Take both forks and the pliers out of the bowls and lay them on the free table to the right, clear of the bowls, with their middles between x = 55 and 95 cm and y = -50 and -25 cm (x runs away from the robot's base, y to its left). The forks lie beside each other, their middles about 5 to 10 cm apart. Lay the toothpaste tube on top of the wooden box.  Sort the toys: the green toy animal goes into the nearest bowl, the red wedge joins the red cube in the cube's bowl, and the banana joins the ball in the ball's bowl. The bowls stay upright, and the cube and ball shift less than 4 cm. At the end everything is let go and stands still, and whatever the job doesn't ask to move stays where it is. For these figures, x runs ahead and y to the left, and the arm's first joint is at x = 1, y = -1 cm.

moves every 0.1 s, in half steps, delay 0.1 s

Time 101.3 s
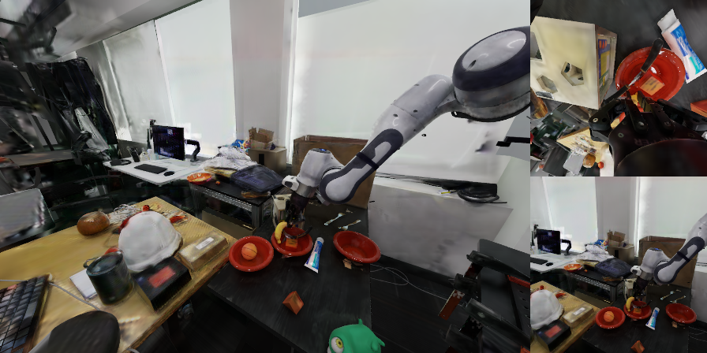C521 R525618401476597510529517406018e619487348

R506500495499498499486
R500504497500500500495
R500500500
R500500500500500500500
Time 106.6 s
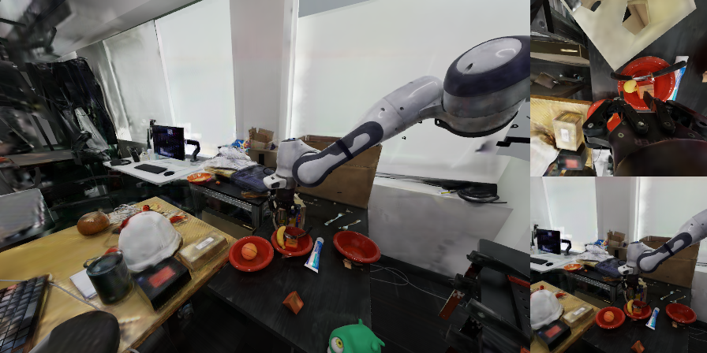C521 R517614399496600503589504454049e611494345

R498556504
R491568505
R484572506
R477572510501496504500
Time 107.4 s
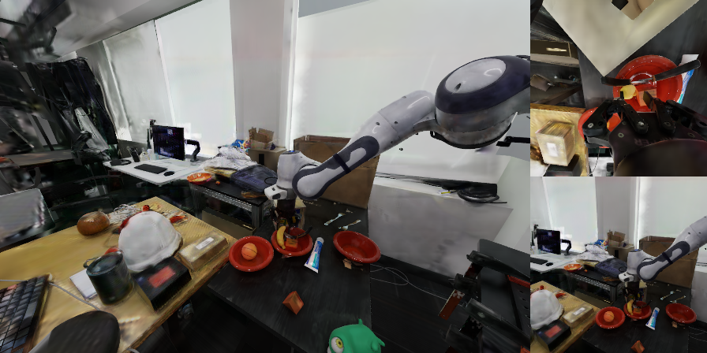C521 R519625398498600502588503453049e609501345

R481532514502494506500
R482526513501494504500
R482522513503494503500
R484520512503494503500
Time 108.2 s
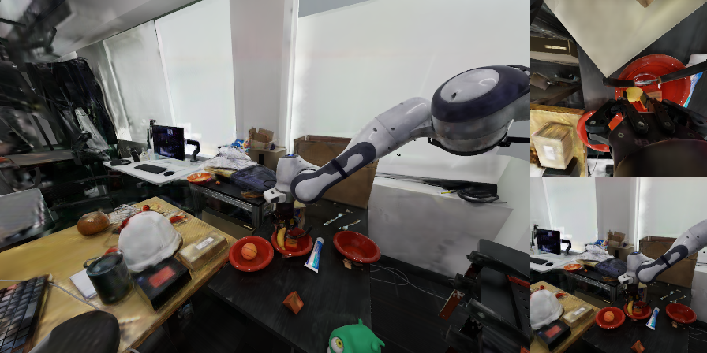C521 R518629399497600502589504455032e608505344

R494504514501500501472
R496498511501500501475
R500496506500500500476
R501498501500502500476
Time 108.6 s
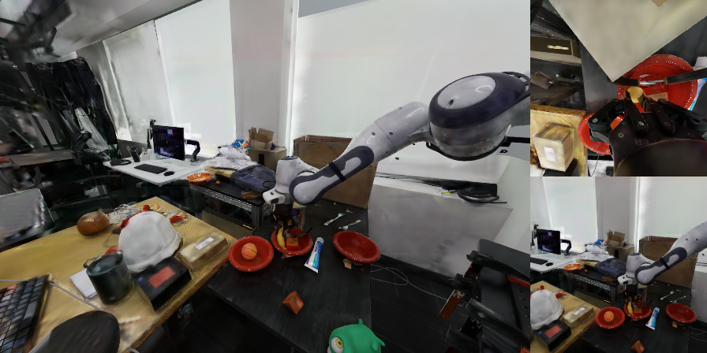C521 R517630400496600503590505456024e607507343

R501498499500502500476
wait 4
R500490497
R499484499
R496474498
R494462500
R490450498
R489442496497504500490
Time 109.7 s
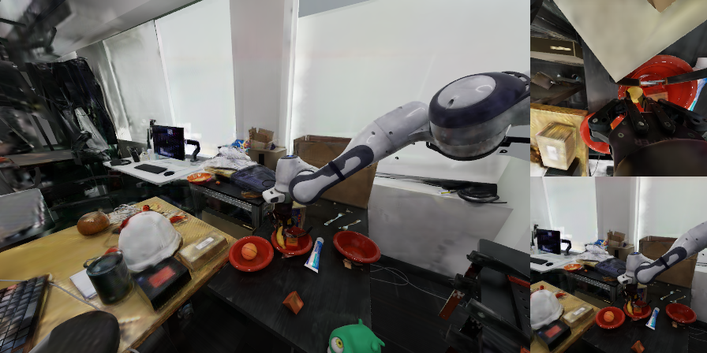C521 R516629401495600504590506456024e607507343

R491438490494508500490
R495436486493512498490
R501450480492512497490e501452501
R507464478492508497490
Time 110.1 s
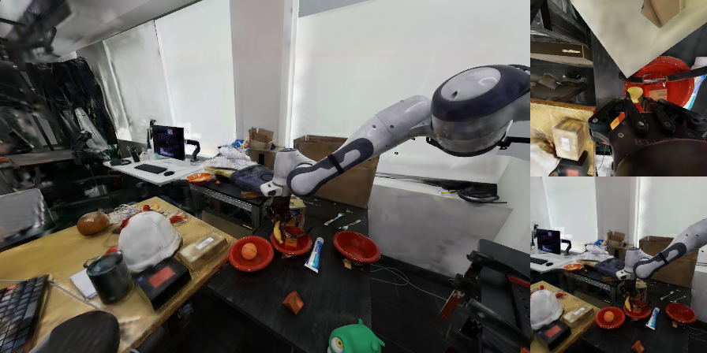C521 R513622403493600505588508453024e607504343

R511478477493506495490
R515486478495504494490
R518488481495502494490
R517488483495502494490
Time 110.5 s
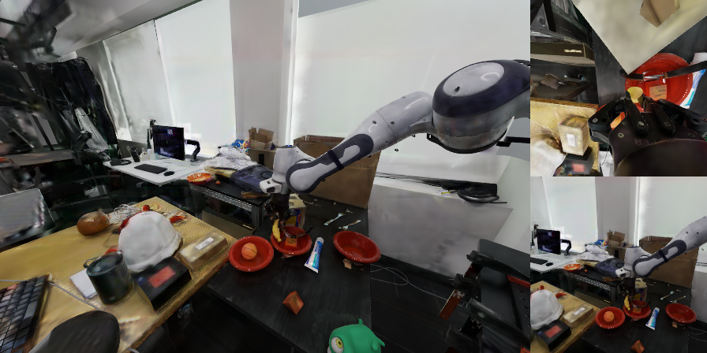C521 R512620402493600503587508451024e607503343

R515486487498502494490
R510488491
R506492495
R502498496
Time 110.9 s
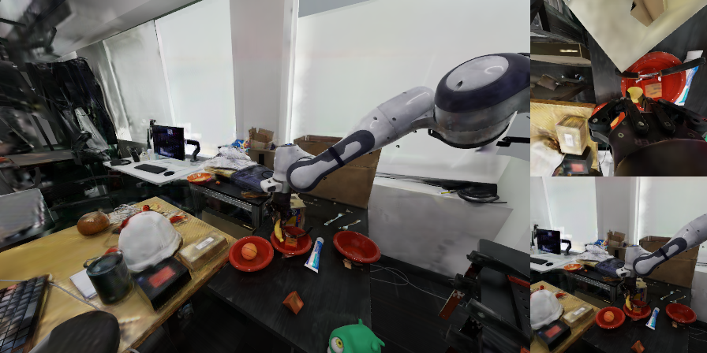C521 R514619400495600501587505450024e607500344

hold
R497504500
R496504501
R494502502
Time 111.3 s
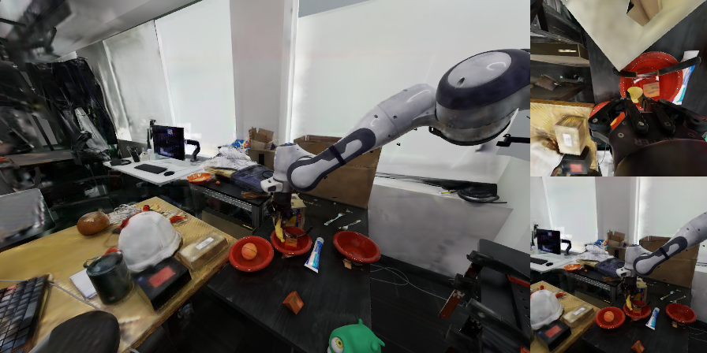C521 R514618400496600501587504450024e607499344

R494502502
R494502502
R494502502
R494502502
R494502502
R496502504
R496502504
R496502504
R497504503
R497504503
R497504500
R497504500
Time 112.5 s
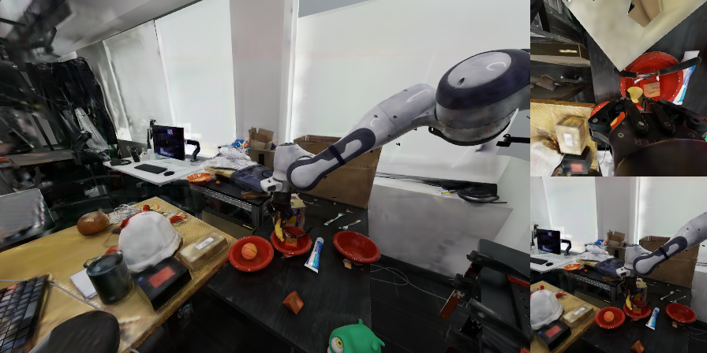C521 R514618400496600502587504450024e607499343

R497504500
hold
hold
hold
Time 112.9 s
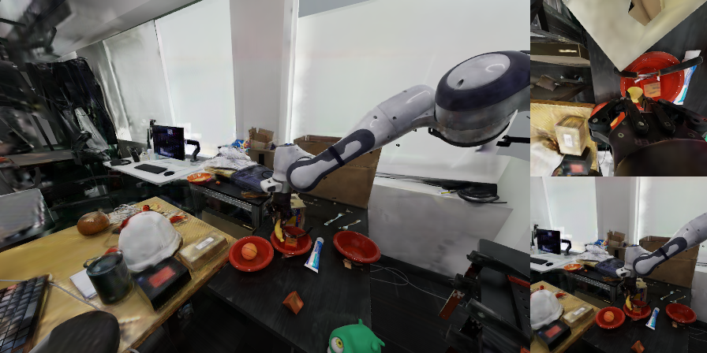C521 R514619400496600502587504450024e607499343

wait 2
R501480492500502500490
R498462483499508501490
R496438466499532501490
R499416450499554499490
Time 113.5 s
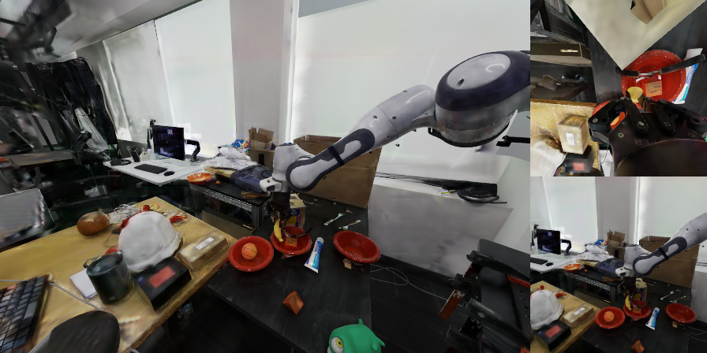C521 R512617400494600502585506448024e607498343

R494416433497578497490
R489422421496594496490
R481452415498606494490
R475482418499614493490
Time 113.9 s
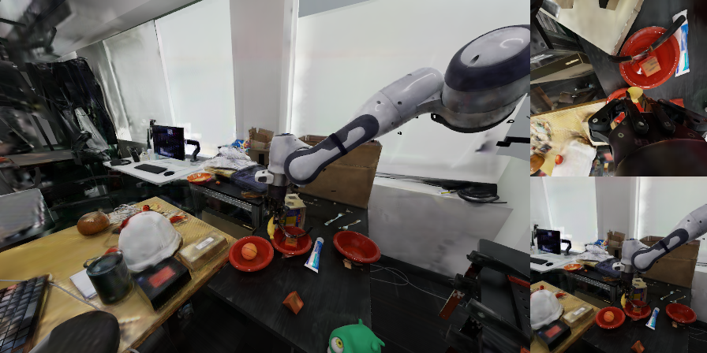C521 R506608392493600502559505420024e605491341

R474514422502616493490
R473534428502618496490
R478556439503606497490
R483570451503596497490
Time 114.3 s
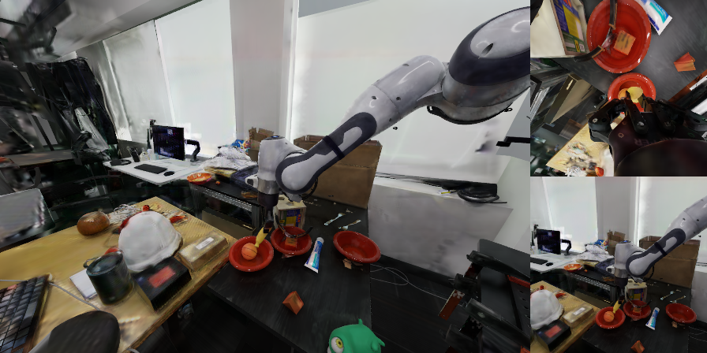C521 R499610379496600503506504400024e598488335

R489578470501568499490
R491584487501544499490
R493572501501524499490
R495560510501514499490
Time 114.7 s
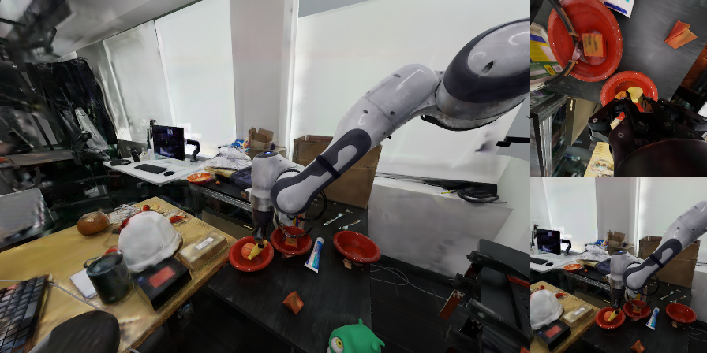C521 R496621372498600505474504403024e591493330

R496538514503510500490
R498520513503506500490
R501508510501506499515
R502502509501504499515
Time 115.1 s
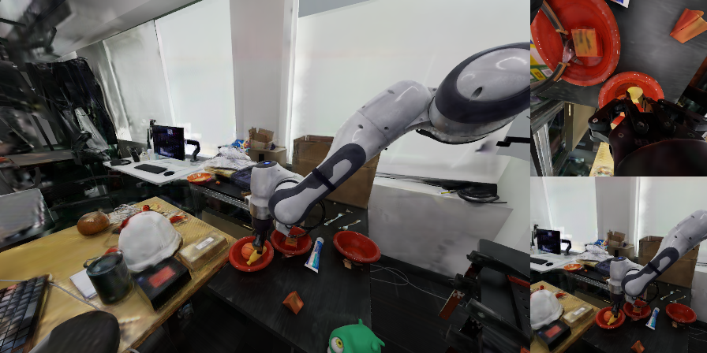C521 R495627372498600505471504404024e590499329

R504500507501504499515
R507502505500504497508
R508502503
R507502502
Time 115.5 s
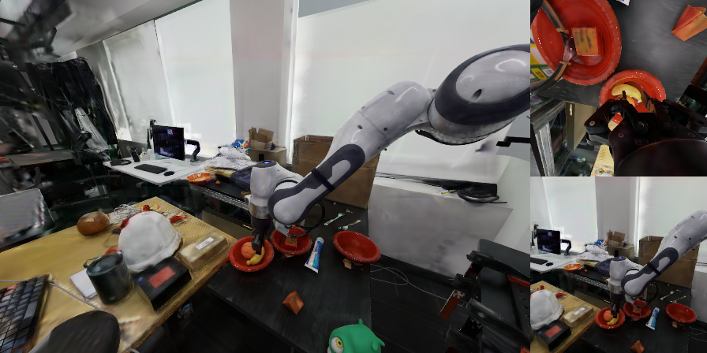C521 R495627373498600505470505405039e590500329

R506500500
R504500499
hold
hold
hold
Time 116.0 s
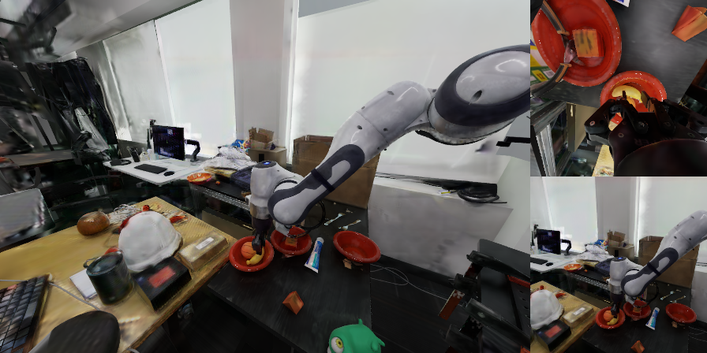C521 R495627373498600506469505405039e590500329

hold
hold
hold
hold
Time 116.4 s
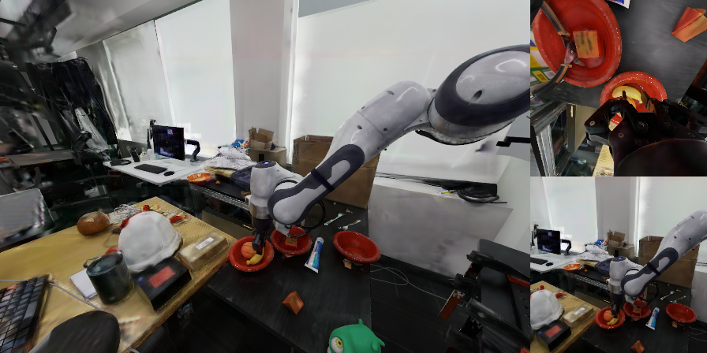C521 R496627374499600505469505405039e590500329

R503480500
R504462499
R517444501503498500500
R531430502504494499500
R570430510516478491500
R605432522528462486500
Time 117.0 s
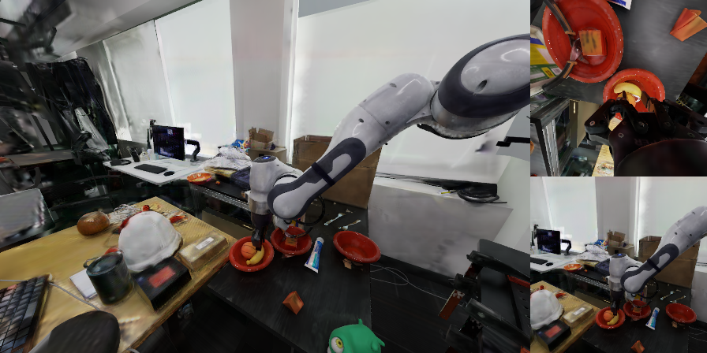C521 R495622375499600507470507405039e590495329

R634450534543444476500
R651464535549430468500
R657480532552424459500
R654490526551422452500
